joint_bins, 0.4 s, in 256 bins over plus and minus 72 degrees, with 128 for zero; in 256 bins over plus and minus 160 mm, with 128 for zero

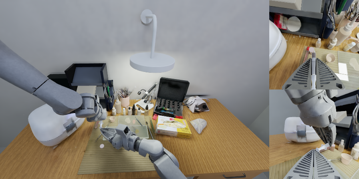R joints -83 -6 -28 -98 -8 -5 33, 290 214 69, 47 85 -22, 88 -48 0, 0. L joints -48 41 162 -130 -143 -30 43, 381 242 74, 54 10 -84, 20 -98 2, 13. Base. Camera -113 26 637, 83 -1 -56, 0 -100 1

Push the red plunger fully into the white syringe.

130 129 128 130 128 128 128 0 128 128 128 128 128 128 128 11 128 128 128
